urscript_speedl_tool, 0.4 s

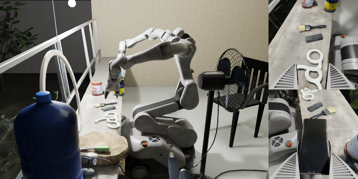R -146 701 2299, -9 83 -55, -99 0 17, 78. L -171 669 1670, -14 83 54, 97 1 24, 76. Camera 877, 0 34 94, 100 0 0

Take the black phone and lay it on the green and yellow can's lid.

speedl(in_tool([-0.017, 0.000, 0.010, 0.00, 0.00, 0.00]), a=5) # right
rq_move(176) # right
speedl(in_tool([0.000, 0.000, 0.000, 0.00, 0.00, 0.00]), a=5) # left
rq_move(90) # left
